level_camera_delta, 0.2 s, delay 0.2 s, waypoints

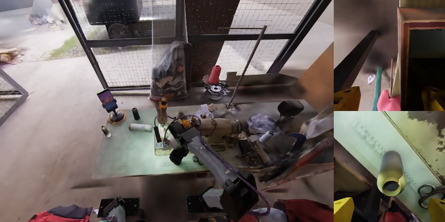R 58 709 276, -10 99 7, 62 1 79, 70. L -167 1043 -56, -4 100 3, 18 4 -98, 59. Camera 1196, -1 77 64, 100 2 0

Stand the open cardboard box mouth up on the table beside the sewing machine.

R500500500500500500499 L512507489496500496501
